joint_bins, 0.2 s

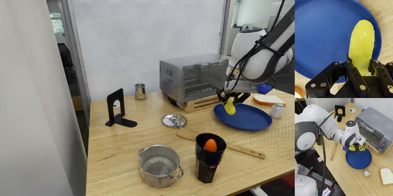R joints 15 15 -32 -137 -5 161 49, 515 -179 62, 11 -19 -97, 86 50 0, 33. Camera 304 548 417, 66 -63 -42, -70 -72 -3

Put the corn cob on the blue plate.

128 128 128 128 129 128 128 1
